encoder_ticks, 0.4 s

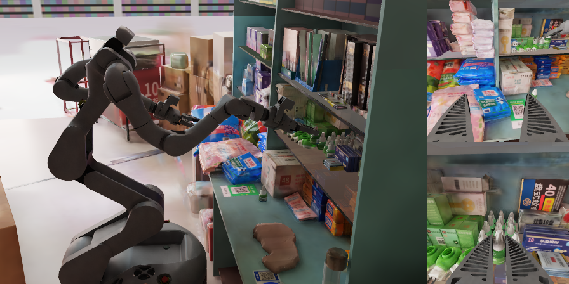R joints -23 0 -11 -102 10 -59 -7, 797 -94 378, 92 15 -37, 16 -99 0, 25. L joints 128 -3 -9 -163 -4 17 -6, 339 261 303, 92 0 -39, -1 -100 -2, 119. Base. Camera 217 -1794 966, 8 94 -34, 100 -9 0
1781,2051,1918,888,2158,1372,1963,25,3504,2016,1947,196,1999,2247,1976,119,0,0,2048

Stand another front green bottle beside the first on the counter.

1739,2050,1919,811,2160,1336,1952,18,3504,2016,1947,196,1999,2247,1976,119,0,0,2048
